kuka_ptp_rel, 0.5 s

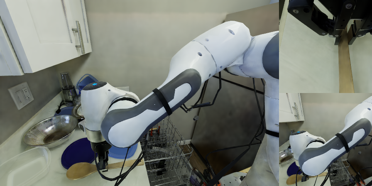R joints 33 18 38 -111 -12 127 -7, 218 572 87, -2 3 -100, 100 -9 -3, 19. Camera -97 523 544, 87 -25 -41, -27 -96 1

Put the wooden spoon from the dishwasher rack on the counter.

PTP_REL {A1 0.19, A2 0.58, A3 0.03, A4 0.38, A5 -0.48, A6 0.08, A7 0.38}
GRIP(0.4)
